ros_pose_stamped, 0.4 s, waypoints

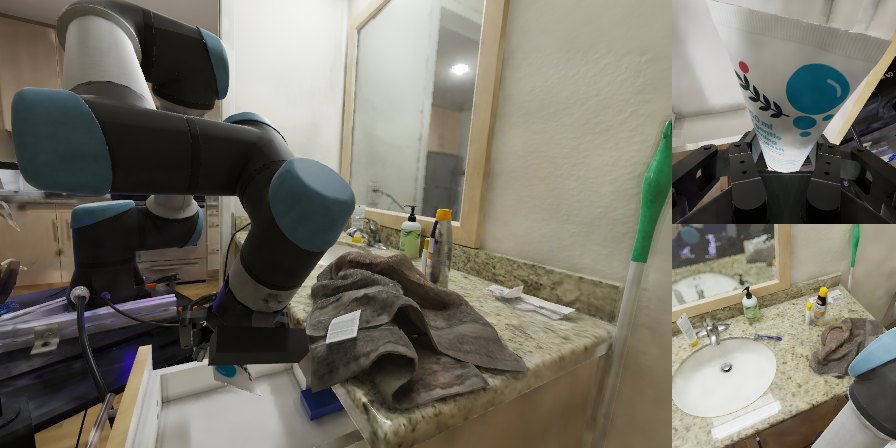R 496 3 0, -61 5 -79, -39 -88 25, 41. Camera 831 -197 234, -59 80 -13, 80 60 5
pose: {position: {x: 0.4959, y: 0.0031, z: -0.0003}, orientation: {x: 0.917, y: -0.233, z: -0.319, w: 0.056}}
gripper: {position: 0.0413}

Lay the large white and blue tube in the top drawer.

pose: {position: {x: 0.4907, y: -0.0278, z: -0.0342}, orientation: {x: 0.880, y: -0.283, z: -0.369, w: 0.096}}
gripper: {position: 0.0015}
